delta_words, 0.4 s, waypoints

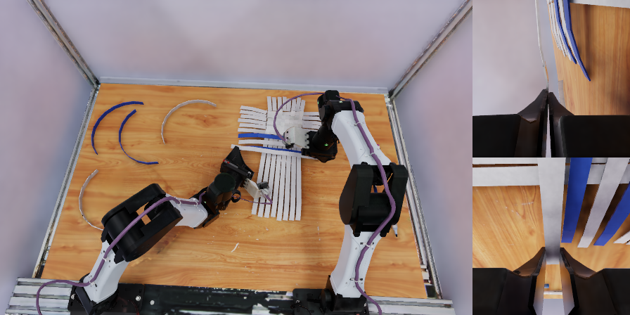R 279 809 366, -8 100 -3, 11 4 99, 14. L 2 793 382, 46 21 86, -15 98 -16, 1. Camera 855, 0 91 41, 100 0 0

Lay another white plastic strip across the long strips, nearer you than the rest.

R right 12 down 16 near 10 tipnear 3 cw 1 tipleft 3 close 14 L right 1 down 13 away 4 tipaway 1 ccw 1 tipright 5 close 1
